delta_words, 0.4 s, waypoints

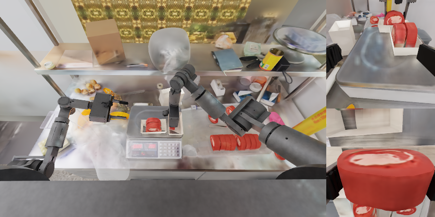R 52 700 412, -1 100 0, 2 0 100, 68. L -216 657 459, 95 31 5, 5 0 -100, 96. Base. Camera 851, 0 81 58, 100 0 0

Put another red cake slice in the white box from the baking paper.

R down 14 tipaway 0 open 28 L right 0
